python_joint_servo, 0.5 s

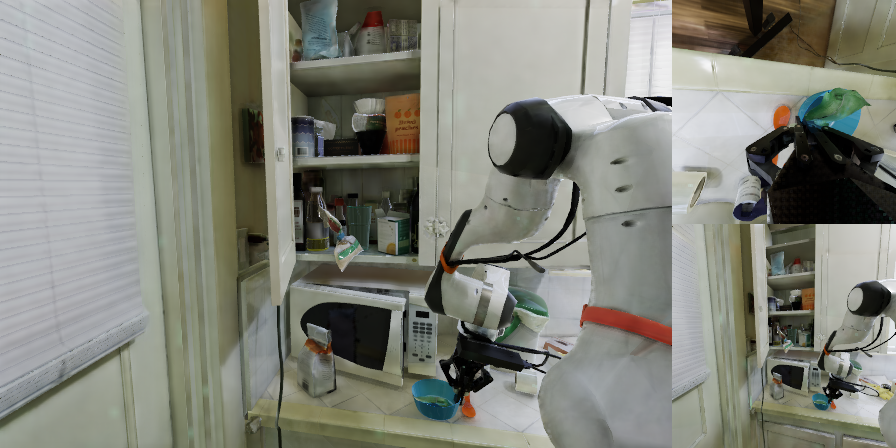R joints -31 14 1 -141 30 154 -18, 417 -224 39, 11 17 -98, 62 76 20, 4. Camera -71 434 560, 85 -52 -10, -53 -85 -1
arm.servo_j([-0.543, 0.238, 0.016, -2.463, 0.520, 2.683, -0.318])
arm.gripper.move(0.004)

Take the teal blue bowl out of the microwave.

arm.servo_j([-0.543, 0.259, 0.020, -2.443, 0.522, 2.705, -0.323])
arm.gripper.move(0.000)
